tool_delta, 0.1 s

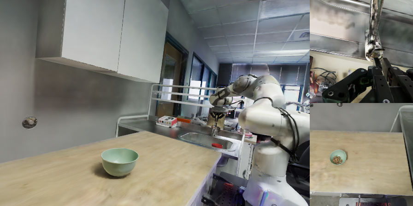R 619 176 1444, 15 90 41, -94 0 33, 11. Camera 331, 1 5 100, 99 -12 0

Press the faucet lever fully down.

R519498513500500500501
